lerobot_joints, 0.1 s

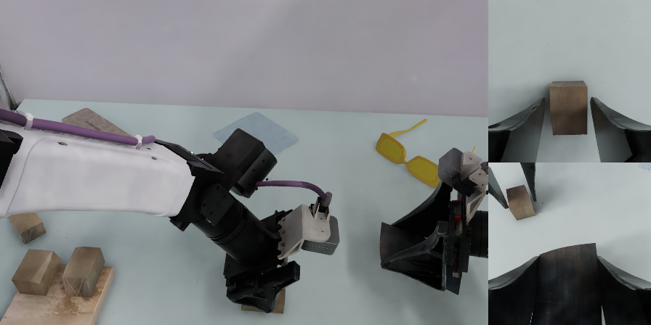R joints -6 95 42 4 -70 -46, 336 -189 96, 32 91 -27, 94 -34 -2, 61. L joints -40 116 75 -25 30 45, 296 -21 37, -4 -63 -78, -100 4 2, 51. Camera -34 7 565, 75 3 -67, 5 -100 1
{"right_j1.pos": -6.1, "right_j2.pos": 95.4, "right_j3.pos": 42.2, "right_j4.pos": 3.5, "right_j5.pos": -69.5, "right_j6.pos": -46.3, "right_grip.pos": 70, "left_j1.pos": -40.0, "left_j2.pos": 115.6, "left_j3.pos": 75.5, "left_j4.pos": -25.0, "left_j5.pos": 30.4, "left_j6.pos": 45.4, "left_grip.pos": 59}

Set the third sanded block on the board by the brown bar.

{"right_j1.pos": -6.1, "right_j2.pos": 95.4, "right_j3.pos": 42.2, "right_j4.pos": 3.5, "right_j5.pos": -69.5, "right_j6.pos": -46.3, "right_grip.pos": 49, "left_j1.pos": -40.2, "left_j2.pos": 115.2, "left_j3.pos": 74.8, "left_j4.pos": -24.0, "left_j5.pos": 29.9, "left_j6.pos": 44.9, "left_grip.pos": 10}
